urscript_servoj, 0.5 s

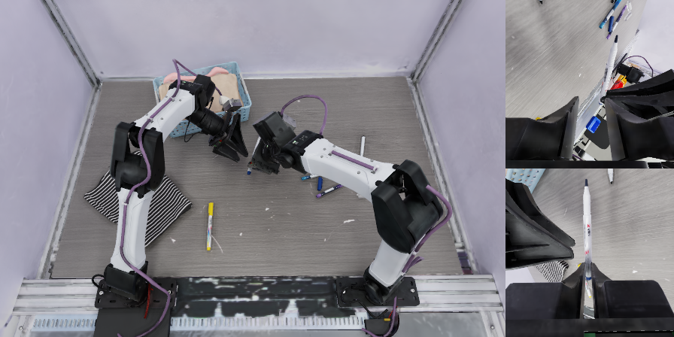R joints 41 100 72 -26 5 61, 321 3 124, 50 34 -80, -23 -84 -50, 9. L joints -18 134 113 -67 54 -7, 359 40 115, -23 -76 -60, -9 -60 80, 40. Camera -159 -9 949, 49 1 -87, 0 -100 -2
servoj([0.7171, 1.7428, 1.2612, -0.4564, 0.0839, 1.0697]) # right
rq_move(228) # right
servoj([-0.3188, 2.3375, 1.9664, -1.1730, 0.9371, -0.1174]) # left
rq_move(137) # left

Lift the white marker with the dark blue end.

servoj([0.7141, 1.7504, 1.2712, -0.4656, 0.0827, 1.0741]) # right
rq_move(255) # right
servoj([-0.3244, 2.3515, 1.9882, -1.1193, 1.0460, -0.1141]) # left
rq_move(136) # left
